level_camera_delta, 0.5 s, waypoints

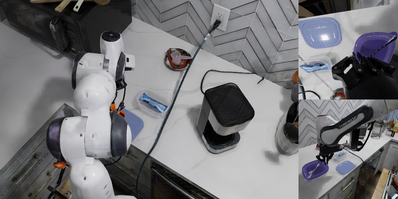R -155 1179 835, -5 100 3, -73 -6 68, 16. Camera 1237, 0 84 55, 100 0 0

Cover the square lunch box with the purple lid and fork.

R502497503501500500484
